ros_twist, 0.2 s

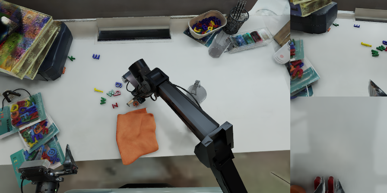R 462 7 18, 22 18 -96, 63 -77 0, 14. L 241 306 117, 98 3 -20, 3 -100 3, 88. Camera 158 11 755, 37 -3 -93, -6 -100 0

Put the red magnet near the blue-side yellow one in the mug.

right_twist: {linear: {x: 0.000, y: 0.000, z: 0.000}, angular: {x: 0.00, y: 0.00, z: 0.00}}
right_gripper: {position: 0.014}
left_twist: {linear: {x: 0.000, y: 0.000, z: 0.000}, angular: {x: 0.00, y: 0.00, z: 0.00}}
left_gripper: {position: 0.088}
